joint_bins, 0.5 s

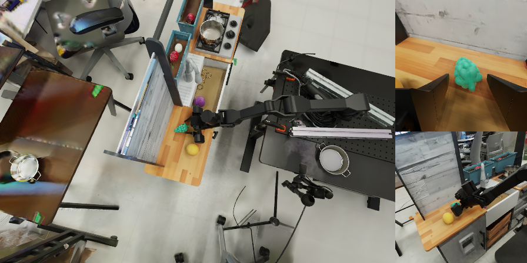R joints 20 180 134 15 0 -1, 659 238 33, 80 29 -52, 35 -94 1, 58. Camera 535 451 991, 6 -21 -98, -95 -30 0

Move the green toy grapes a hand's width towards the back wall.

128 112 95 144 128 128 173
